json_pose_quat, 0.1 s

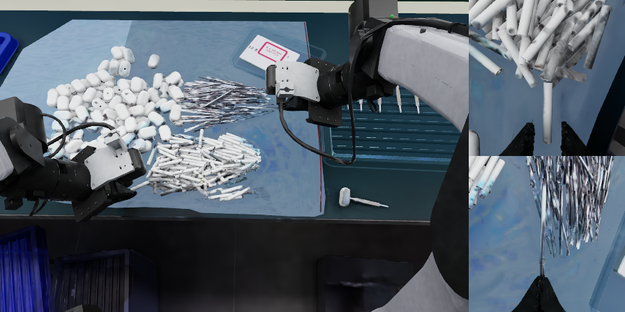R 390 -95 59, 22 52 -83, 97 0 26, 1. L 244 188 15, 20 -47 -86, -91 -42 2, 22. Camera 60 -10 557, 42 2 -91, 2 -100 -1
{"right": {"position": [0.390, -0.095, 0.059], "rotation": [0.099, -0.652, -0.699, -0.277], "gripper": 0.001}, "left": {"position": [0.244, 0.188, 0.015], "rotation": [0.149, 0.814, -0.517, 0.219], "gripper": 0.022}}

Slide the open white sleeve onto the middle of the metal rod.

{"right": {"gripper": 0.000}, "left": {"position": [0.245, 0.197, 0.015], "rotation": [0.135, 0.823, -0.507, 0.215]}}
